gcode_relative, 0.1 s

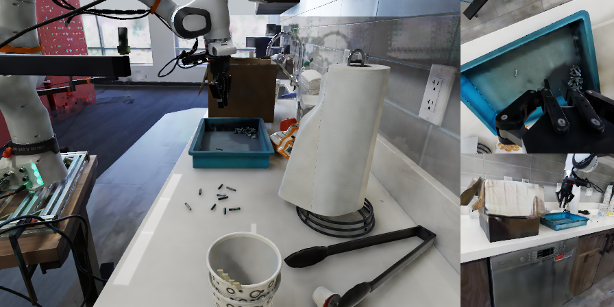R 608 9 145, 8 2 -100, 62 78 7, 26. Camera 383 -968 380, 23 89 -39, 97 -25 0

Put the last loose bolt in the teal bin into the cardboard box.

G91 G1 X-3.2 Y-10.1 Z-9.7 A-0.1 B0.6 C-0.9 S25.4
